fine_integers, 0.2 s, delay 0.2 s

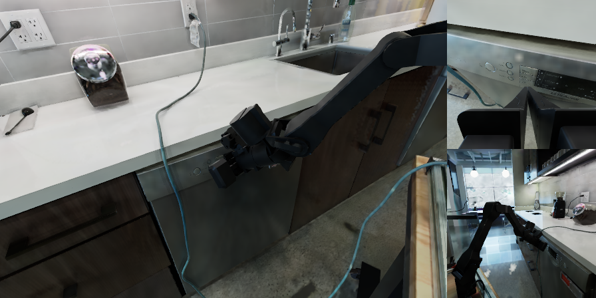R 534 76 -78, 78 -15 -60, -18 -98 2, 0. Camera 247 447 297, 52 -64 -57, -81 -58 -8
53379,7580,-7834,27203,-2356,13526,0

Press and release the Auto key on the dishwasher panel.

51939,7837,-6703,27150,-2326,13551,5022
